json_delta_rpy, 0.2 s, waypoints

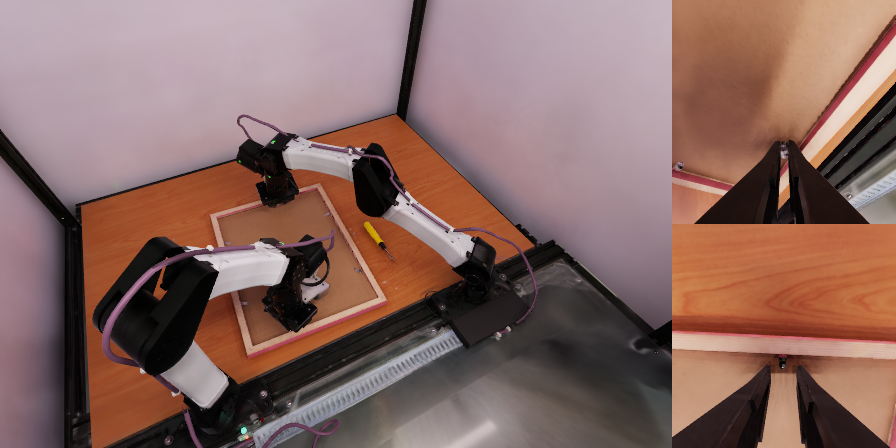R 479 7 26, 31 -4 -95, -3 -100 3, 24. L 114 108 25, 0 1 -100, -92 -40 0, 7. Camera -250 178 782, 59 -29 -76, -44 -90 0

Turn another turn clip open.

{"right": {"position": {"x": 5.0, "y": -0.1, "z": 5.1}, "rotation": {"roll": 1.4, "pitch": -1.3, "yaw": -0.9}, "grip": 0.29}, "left": {"position": {"x": -1.2, "y": 3.6, "z": -3.0}, "rotation": {"roll": 0.9, "pitch": 0.1, "yaw": -0.5}, "grip": 0.00}}
